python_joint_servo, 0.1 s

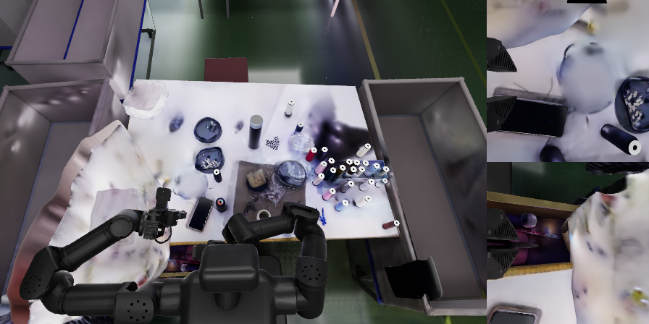R joints -50 -22 80 -135 -88 68 -40, 148 148 285, 3 60 -80, 100 -2 1, 12. L joints -110 90 -108 -145 151 40 71, 307 229 380, 30 -5 -95, -18 -98 0, 31. Camera 64 -36 1487, 39 -2 -92, -4 -100 1
right.servo_j([-0.869, -0.379, 1.393, -2.355, -1.527, 1.178, -0.701])
right.gripper.move(0.012)
left.servo_j([-1.928, 1.567, -1.892, -2.533, 2.637, 0.706, 1.240])
left.gripper.move(0.031)

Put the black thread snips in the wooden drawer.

right.servo_j([-0.844, -0.305, 1.455, -2.268, -1.394, 1.143, -0.618])
right.gripper.move(0.000)
